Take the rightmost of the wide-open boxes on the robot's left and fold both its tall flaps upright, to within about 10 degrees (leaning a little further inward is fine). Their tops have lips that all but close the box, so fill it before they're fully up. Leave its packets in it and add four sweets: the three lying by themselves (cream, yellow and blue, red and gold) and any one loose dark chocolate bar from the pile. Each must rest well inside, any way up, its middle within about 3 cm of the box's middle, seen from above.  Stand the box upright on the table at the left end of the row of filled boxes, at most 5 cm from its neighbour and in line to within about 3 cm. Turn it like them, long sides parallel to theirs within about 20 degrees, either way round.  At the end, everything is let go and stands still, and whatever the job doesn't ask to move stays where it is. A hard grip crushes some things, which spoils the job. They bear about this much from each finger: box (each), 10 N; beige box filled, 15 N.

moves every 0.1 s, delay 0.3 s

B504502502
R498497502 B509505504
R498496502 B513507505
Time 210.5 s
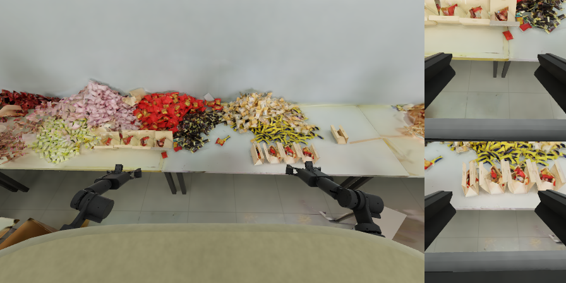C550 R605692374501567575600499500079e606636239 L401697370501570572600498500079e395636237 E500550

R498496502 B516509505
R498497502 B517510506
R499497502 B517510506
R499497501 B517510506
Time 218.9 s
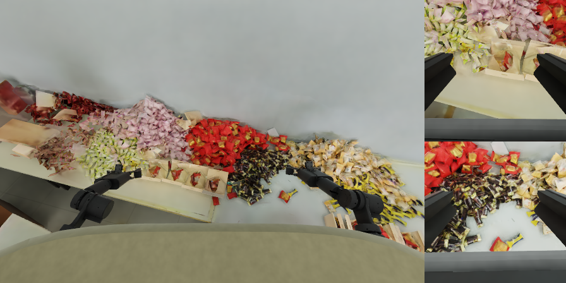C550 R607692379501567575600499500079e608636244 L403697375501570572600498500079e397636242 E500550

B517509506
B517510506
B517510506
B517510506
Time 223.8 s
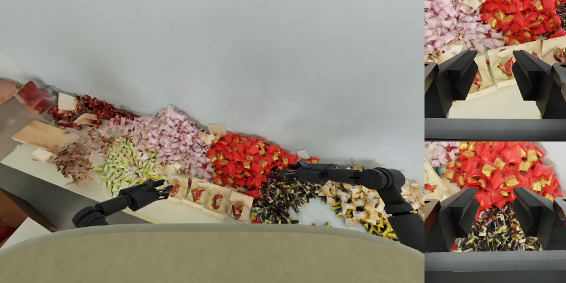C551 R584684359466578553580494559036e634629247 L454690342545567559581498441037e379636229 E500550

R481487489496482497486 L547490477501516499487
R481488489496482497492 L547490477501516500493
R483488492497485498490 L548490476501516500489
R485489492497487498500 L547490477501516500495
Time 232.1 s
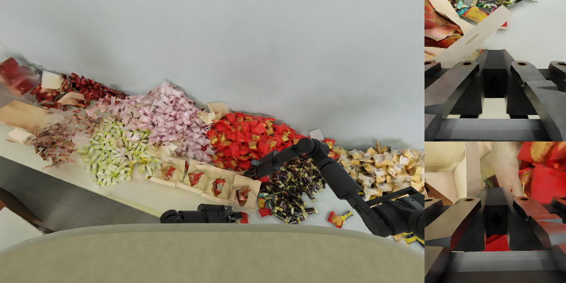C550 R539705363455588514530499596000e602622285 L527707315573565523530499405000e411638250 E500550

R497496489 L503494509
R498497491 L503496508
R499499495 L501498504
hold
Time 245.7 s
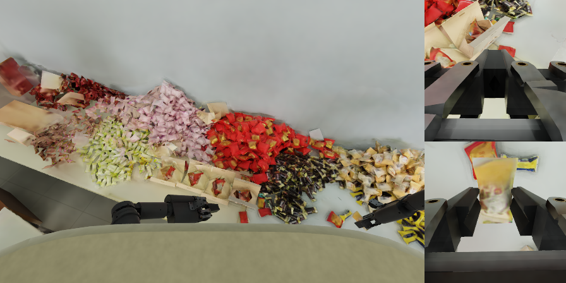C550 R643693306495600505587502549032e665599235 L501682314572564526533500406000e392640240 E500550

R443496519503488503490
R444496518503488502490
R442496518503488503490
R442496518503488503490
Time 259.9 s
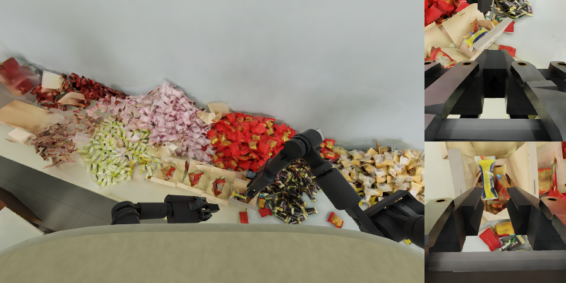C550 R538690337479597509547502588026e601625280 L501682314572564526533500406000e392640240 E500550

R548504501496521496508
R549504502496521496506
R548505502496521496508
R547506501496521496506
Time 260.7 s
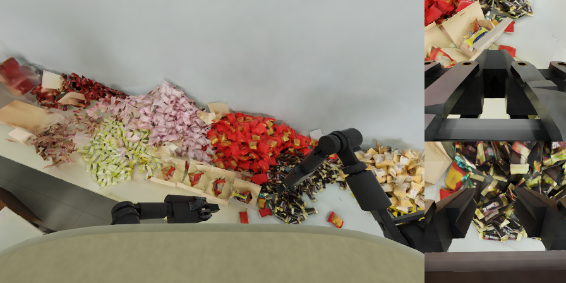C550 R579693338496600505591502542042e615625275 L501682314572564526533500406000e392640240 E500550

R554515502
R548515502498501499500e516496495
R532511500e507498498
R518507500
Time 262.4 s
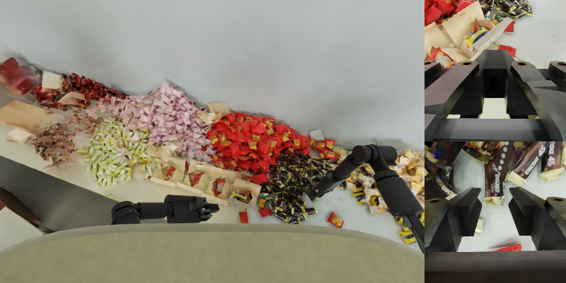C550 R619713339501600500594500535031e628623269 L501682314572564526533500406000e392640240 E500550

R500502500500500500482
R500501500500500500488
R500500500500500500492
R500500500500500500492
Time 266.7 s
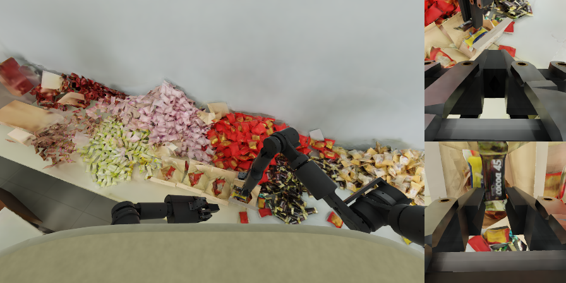C550 R533701340490599503534501594021e589621286 L501682314572564526533500406000e392640240 E500550

R500501500500500500507
hold
hold
hold
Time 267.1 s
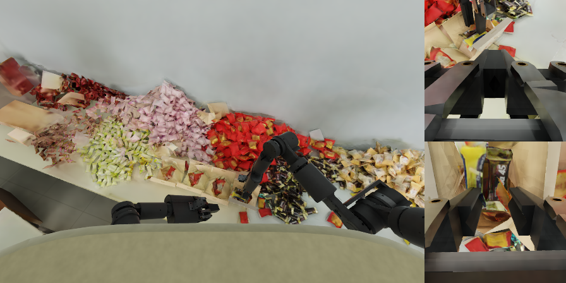C550 R534704340490599503534501594029e589622285 L501682314572564526533500406000e392640240 E500550

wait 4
R497494501
R493487501
R478489503503500506488
R465494505505500512488
R460500505505500514481
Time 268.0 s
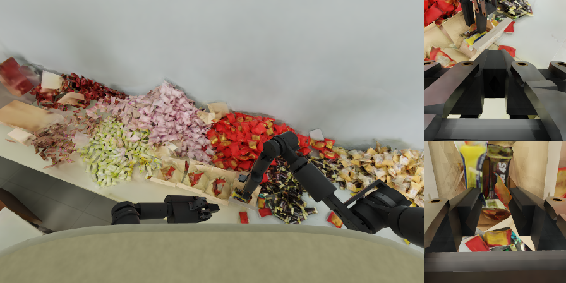C550 R534703340491600502534501594030e589622285 L501682314572564526533500406000e392640240 E500550

R459503504505500514492
R474514502503500509494
R487524501501500504500
R499518498
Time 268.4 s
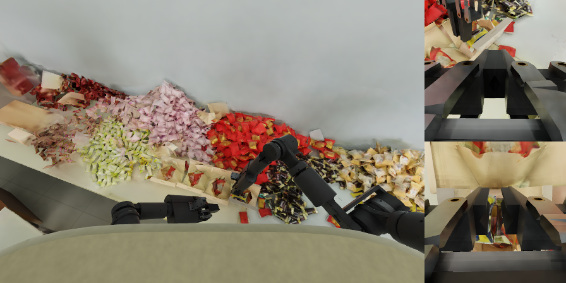C550 R519701342475596509534500594008e588624282 L501682314572564526533500406000e392640240 E500550

R508508496
R511504496
R511502496
R506500498
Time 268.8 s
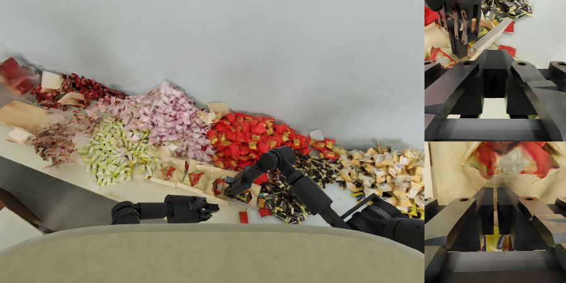C550 R514708342468594511534500594004e587626278 L501682314572564526533500406000e392640240 E500550

hold
hold
hold
hold
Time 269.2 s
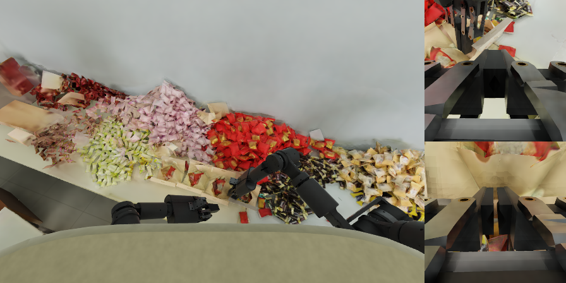C550 R518708341468594511534500594004e590627276 L501682314572564526533500406000e392640240 E500550

R500493499
R500486499
R504471498
R507459497
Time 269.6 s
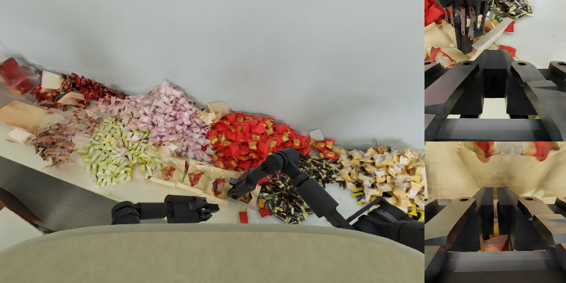C550 R518708341468594511534500594004e590627277 L501682314572564526533500406000e392640240 E500550

R524466494499502498508
R541476491498504497508
R553491489497506495518
R560503486497508494514
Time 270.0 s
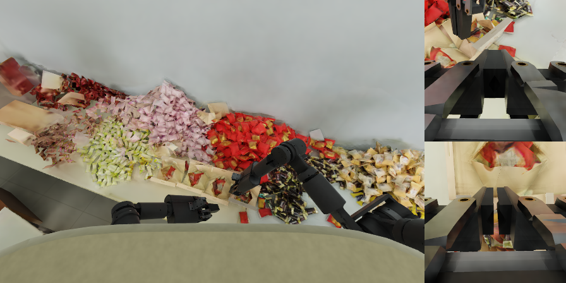C550 R521694339468594511534500594004e594627278 L501682314572564526533500406000e392640240 E500550

R560505486497509494521
R561506485496508494515
R562506485496508494522
R561506486497509495515
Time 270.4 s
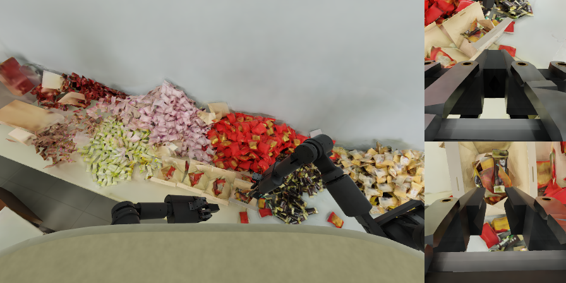C550 R543691335476597510544501590022e607627275 L501682314572564526533500406000e392640240 E500550

R560506486497508495521
R561506485496508494514
R561507486496509494522
R560507486496509494515
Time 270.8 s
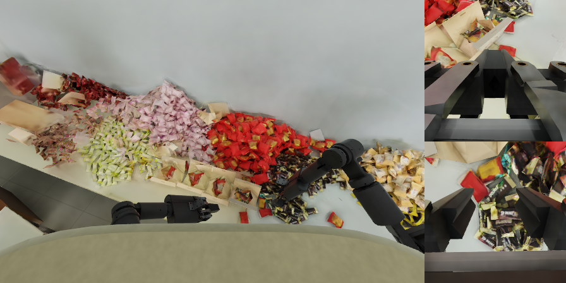C550 R569693329485599508555502583046e622626268 L501682314572564526533500406000e392640240 E500550

R561509485497507494517
R560511485497506495510
R562514485497504497506
R563516485498501498500
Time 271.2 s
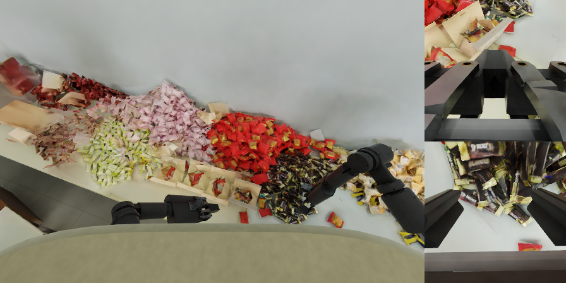C550 R595696322495600503565501576069e636622261 L501682314572564526533500406000e392640240 E500550

R556516486
R548516488499501498500
R532511492
R519506494
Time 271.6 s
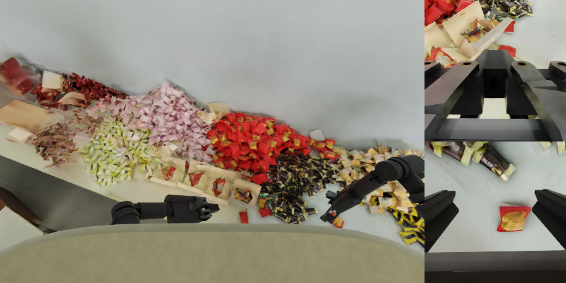C550 R621702316499600500568501573075e648616252 L501682314572564526533500406000e392640240 E500550

R509503497
R503501500
hold
hold
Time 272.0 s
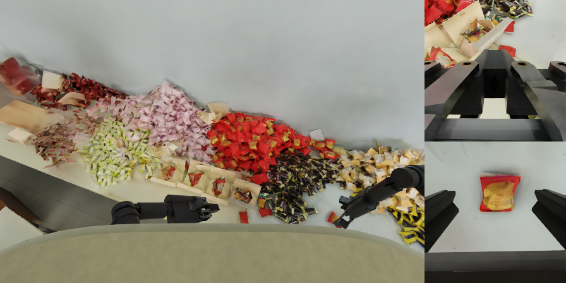C550 R633706313500600500569500573075e653612247 L501682314572564526533500406000e392640240 E500550

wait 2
R494497501
R489494502500499500500
R478487505501497501495
R468481507501497501495
R456478509501496501485
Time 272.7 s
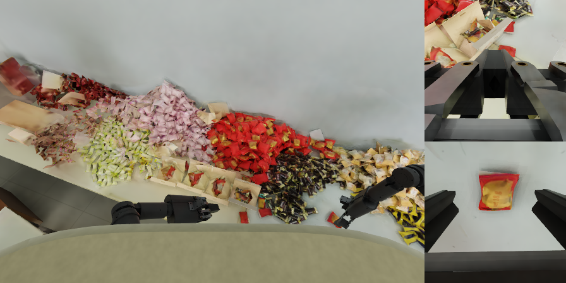C550 R633705314500600500569500573075e653612248 L501682314572564526533500406000e392640240 E500550

R448478511502495502488
R446482512500492503489
R445486513498489503500
R446491512498488503495
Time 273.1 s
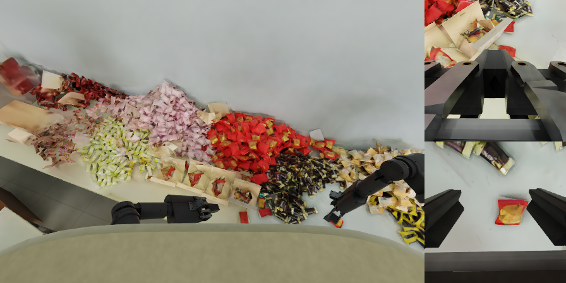C550 R617697317499600501565500576062e648615254 L501682314572564526533500406000e392640240 E500550

R445495512498488503495
R444497512498488503493
R444497512498488503500
R445497512497488503493
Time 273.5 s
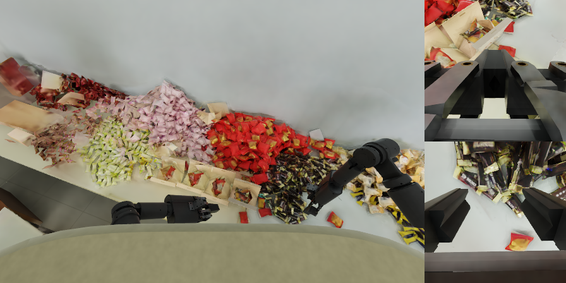C550 R593692321494600498552505586054e635620266 L501682314572564526533500406000e392640240 E500550

R444498512497488503500
R443499512498488503493
R444499512498488503500
R442501512499493502500
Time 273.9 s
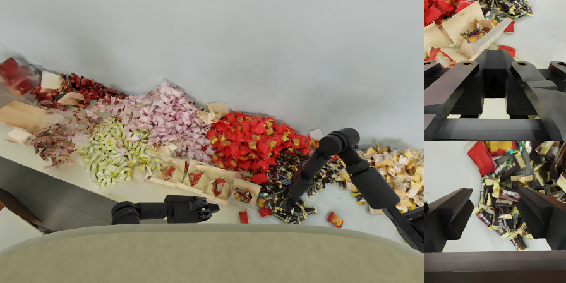C550 R570691326491599492535511593046e618621278 L501682314572564526533500406000e392640240 E500550

R440503512499497501500
R446503511
R454503510
R468502506
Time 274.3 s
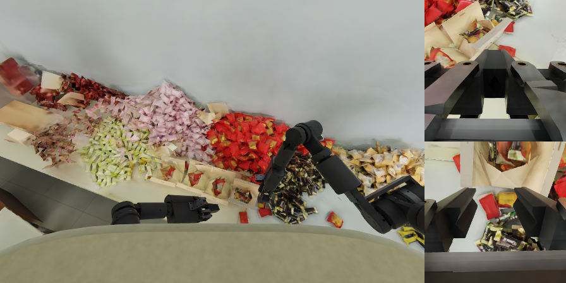C550 R546692331489599488521514597040e599619288 L501682314572564526533500406000e392640240 E500550

R480501503
R492501502
hold
hold
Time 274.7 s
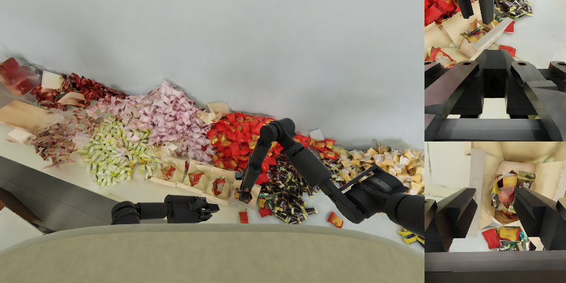C550 R529693334488599487520515597040e584615292 L501682314572564526533500406000e392640240 E500550

hold
R505504500500501500481
R511509500500502500481
R512513499500502500488
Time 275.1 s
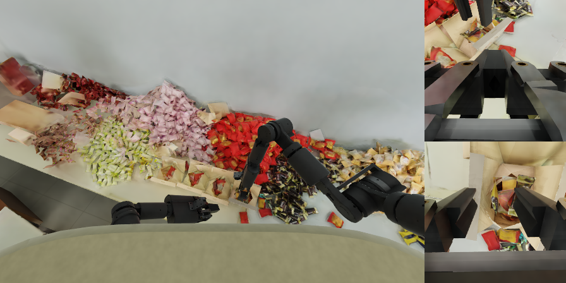C550 R528693334489599487520515597040e584615292 L501682314572564526533500406000e392640240 E500550

R510515499
R505513499
R503511499
R500507497
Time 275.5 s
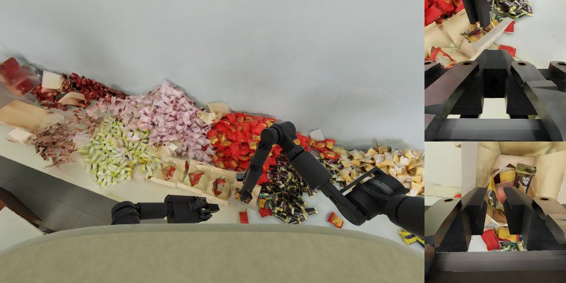C550 R531697334489599488522514596019e586616291 L501682314572564526533500406000e392640240 E500550

R499505495
R498505494
R498506495
R497507497
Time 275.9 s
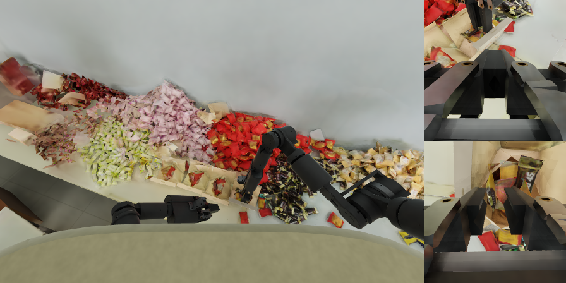C550 R532701333488599488522515596020e586617290 L501682314572564526533500406000e392640240 E500550

R495508499
R496506500
R498504501
R500503500500500500486
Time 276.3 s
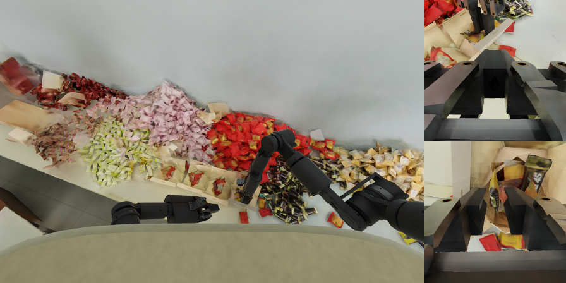C550 R531704332488599488522514596020e586619289 L501682314572564526533500406000e392640240 E500550

R500501500500500500486
R500500500500500500492
hold
hold
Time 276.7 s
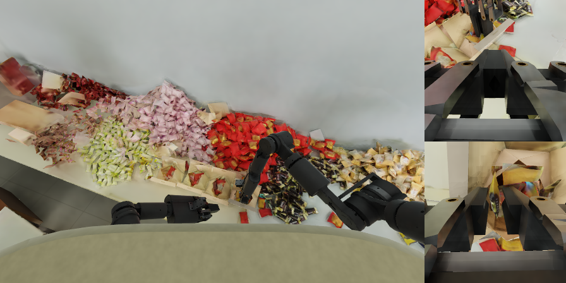C550 R531705332488599488523515596009e585618288 L501682314572564526533500406000e392640240 E500550

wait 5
R500494501
R501488502
R503478507
R505470512
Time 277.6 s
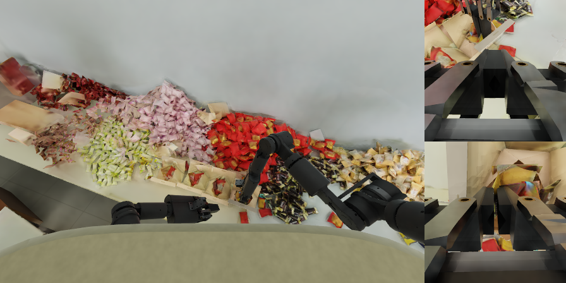C550 R531705332488599488522515596003e585618289 L501682314572564526533500406000e392640240 E500550

R508478518508504497529
R509489521516509494529
R507496515513507494534
R504499510509504496518
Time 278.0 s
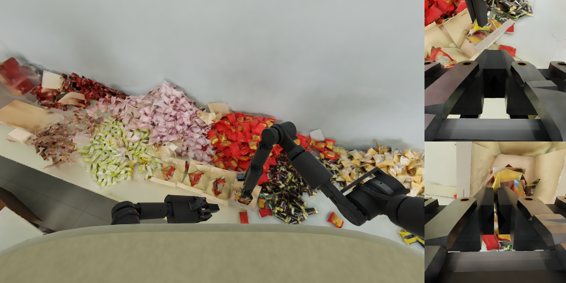C550 R532695336489599490523512596007e586616291 L501682314572564526533500406000e392640240 E500550

R502500505505502498510
hold
hold
hold
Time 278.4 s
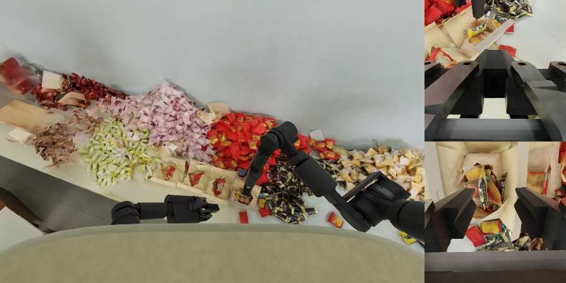C550 R534693342496600508533494594043e588619288 L501682314572564526533500406000e392640240 E500550

R500501501500500500462
R500502501500500500462
R498504502500500500473
R497506503500500500493
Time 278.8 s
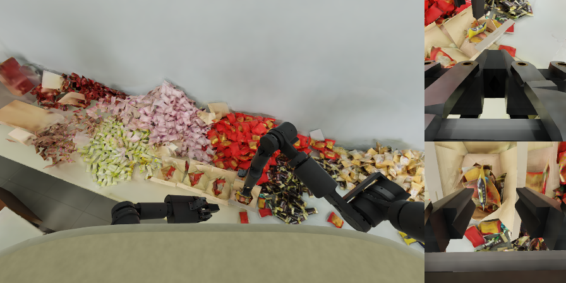C550 R534693342496600508533493594039e588619288 L501682314572564526533500406000e392640240 E500550

R498509503500500500507
R499512503500500500506
R499516503500500500505
R499519502500500500505
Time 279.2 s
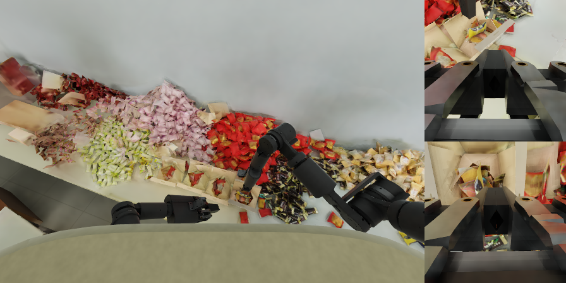C550 R534696343496600509533493594001e588619288 L501682314572564526533500406000e392640240 E500550

R499516500500500500505
R499512499500500500505
R499507497500500500505
R498503495
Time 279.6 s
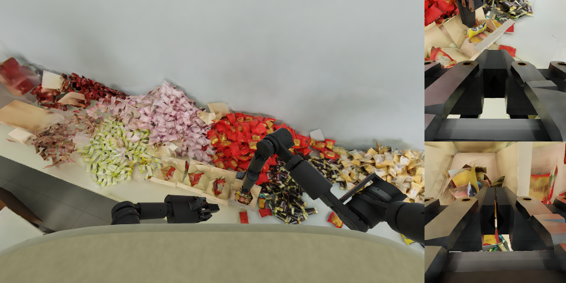C550 R534702344497600509533493594002e586620287 L501682314572564526533500406000e392640240 E500550

R498501494
R498501494
R499501496
hold
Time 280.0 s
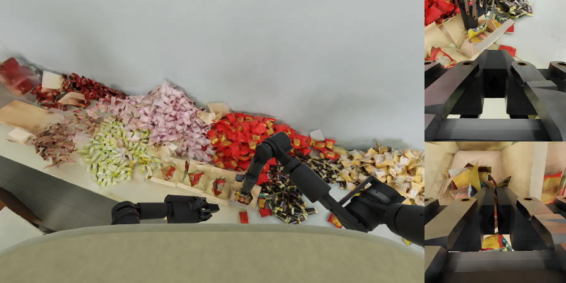C550 R533705343497600509533493594002e586621286 L501682314572564526533500406000e392640240 E500550

hold
hold
hold
R499500498
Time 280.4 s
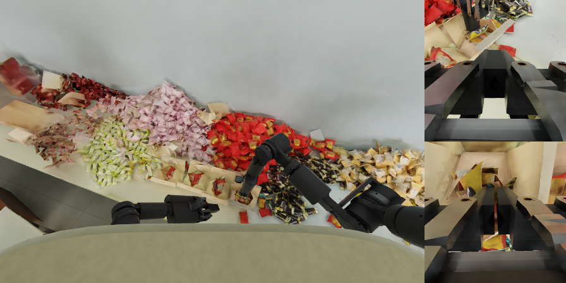C550 R533705341496600509533493594002e586621285 L501682314572564526533500406000e392640240 E500550

R498501497
R498502496
R498501496
R499500498
R500500499
hold
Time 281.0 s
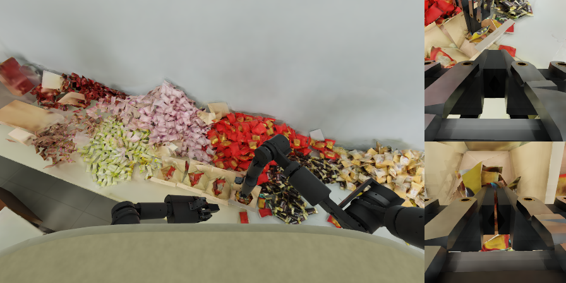C550 R532705340497600509533493594002e586622284 L501682314572564526533500406000e392640240 E500550

hold
hold
hold
R501501503
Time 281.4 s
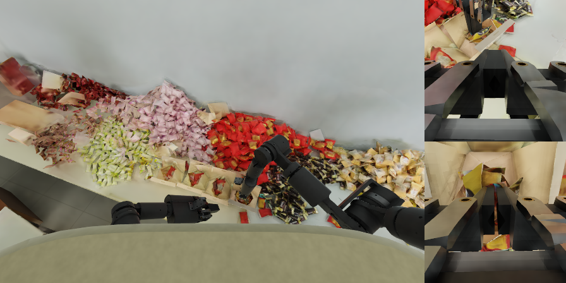C550 R532705339496600509533493594002e586622284 L501682314572564526533500406000e392640240 E500550

R501501505
R501500504
R502500504
R502496504
R501491503
R501487499498500503500
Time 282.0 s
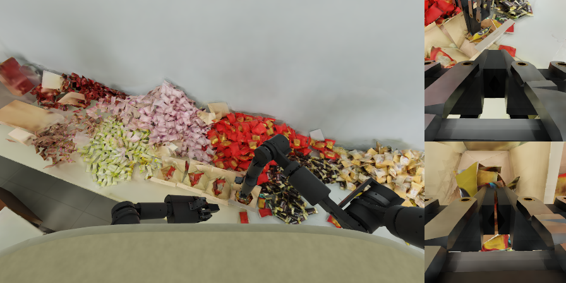C550 R533705341497600509533493594002e586621285 L501682314572564526533500406000e392640240 E500550

R501484497497501506500
R502488493497501506521
R501492490496500506521
R499497488496500506515
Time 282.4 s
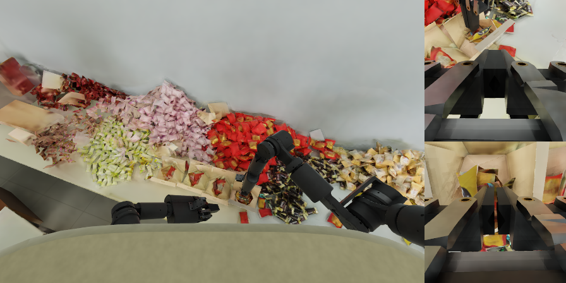C550 R532701341493600507534496594002e588621285 L501682314572564526533500406000e392640240 E500550

R498500488497500506500
R499501493498500504500
hold
hold
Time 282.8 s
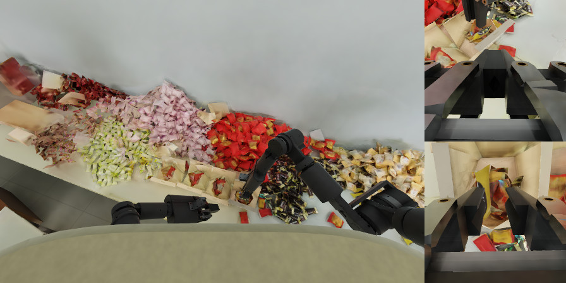C550 R532698337484599502534504594022e592622284 L501682314572564526533500406000e392640240 E500550

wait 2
R498502497501500499507
R497504494502500499507
R498508496501500500505
R499512499
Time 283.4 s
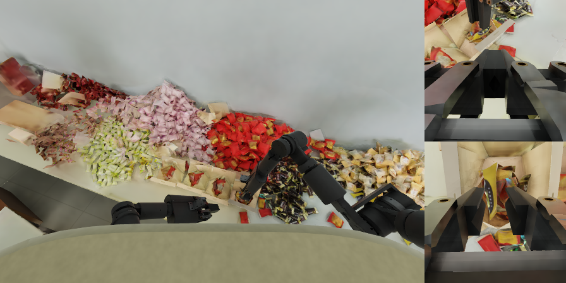C550 R532698336482598501534505594023e594623283 L501682314572564526533500406000e392640240 E500550

R500514499
R500515499
R500512500
R499508500
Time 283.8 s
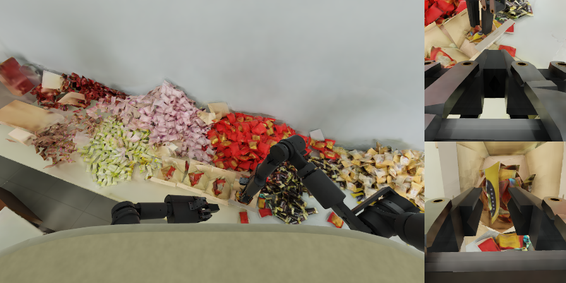C550 R532702335483598502535504594028e594625281 L501682314572564526533500406000e392640240 E500550

R500504500500500500479
R500501500500500500479
R500500500500500500487
hold
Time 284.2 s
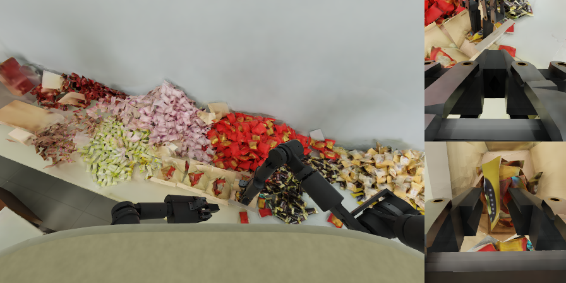C550 R532706334483598502535504594024e593625280 L501682314572564526533500406000e392640240 E500550

R500500500500500500506
hold
hold
hold
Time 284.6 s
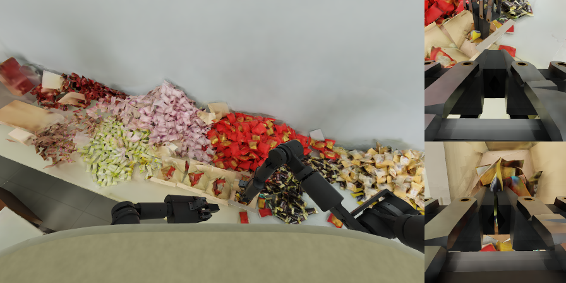C550 R532706334483598502535504594003e593625280 L501682314572564526533500406000e392640240 E500550

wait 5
R500499501495500501500
R501499501491500503500
R500499501492500504500
R500499501493500503500
R500499502496500501516
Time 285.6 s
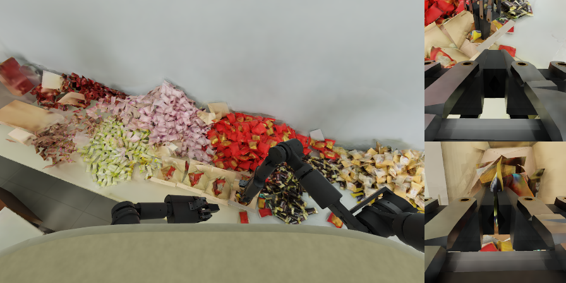C550 R532707334482598497534509594003e592624282 L501682314572564526533500406000e392640240 E500550

R501498504499500500516
R502498504500500500512
R501497505
R501495505
